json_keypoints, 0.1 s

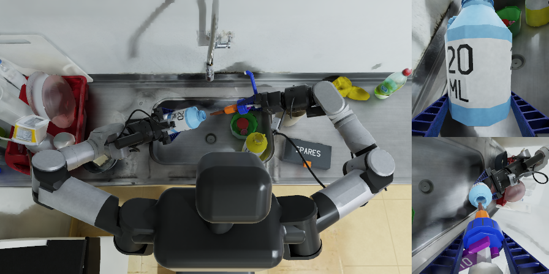R 416 -109 315, 0 87 -49, -8 48 87, 56. L 422 155 165, 47 -70 -53, -86 -25 -44, 88. Camera -18 29 1218, 33 0 -94, -1 -100 0
{"right": {"points": [416.8, -214.0, 373.3, 419.4, -127.4, 282.0, 413.0, -90.8, 348.1]}, "left": {"points": [365.0, 239.2, 228.8, 374.8, 141.3, 141.3, 468.4, 168.3, 188.5]}}

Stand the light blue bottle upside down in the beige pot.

{"right": {"points": [407.4, -219.6, 371.8, 406.7, -121.1, 300.9, 407.4, -104.9, 332.3]}, "left": {"points": [365.0, 239.1, 228.9, 392.2, 146.3, 150.1, 451.0, 163.2, 179.9]}}
